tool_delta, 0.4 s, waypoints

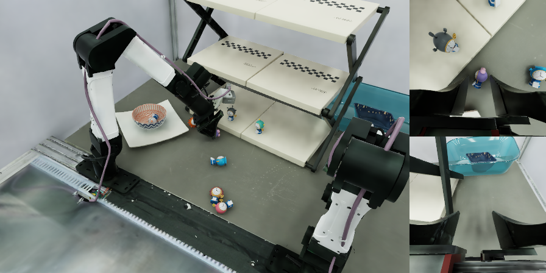R 412 623 603, 49 23 84, 85 9 -52, 86. L 30 675 821, 66 75 7, 11 0 -99, 52. Camera 700, 0 65 76, 100 0 0

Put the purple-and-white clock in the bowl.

R500500500500500500500 L500504507499500501501
